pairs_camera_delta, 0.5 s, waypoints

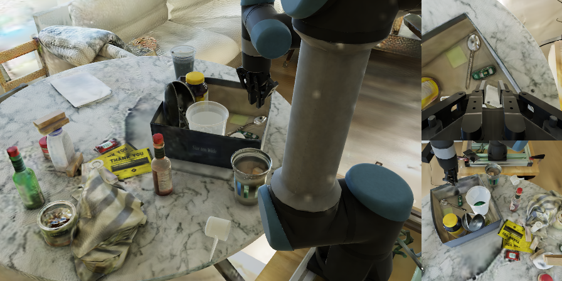R 126 -113 1045, 7 74 67, 67 46 -58, 20. Camera 715, 0 -78 -62

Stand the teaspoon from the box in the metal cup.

position x=-7 y=+36 z=+124 rotation rx=+2.6 ry=+11.0 rz=+3.9 grip=-1
